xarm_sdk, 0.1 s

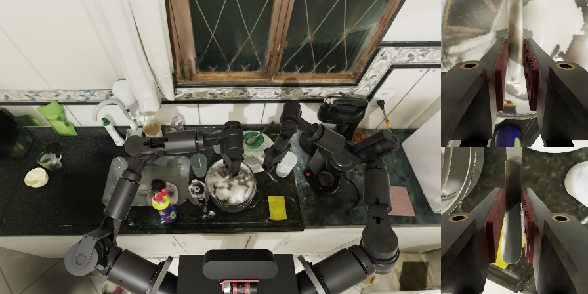R 417 -177 185, 4 3 -100, 57 -82 0, 14. L 380 2 215, 0 0 -100, -90 -43 0, 13. Camera -86 34 1227, 52 1 -86, 0 -100 -1
right.set_servo_cartesian([417.2, -176.8, 184.5, 180.0, -2.9, 34.5])
right.set_gripper_position(141)
left.set_servo_cartesian([379.5, 2.1, 215.2, 179.8, 0.1, -64.7])
left.set_gripper_position(125)

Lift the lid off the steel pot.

right.set_gripper_position(0)
left.set_servo_cartesian([409.9, 56.6, 226.2, 178.8, -0.2, -64.6])
left.set_gripper_position(0)
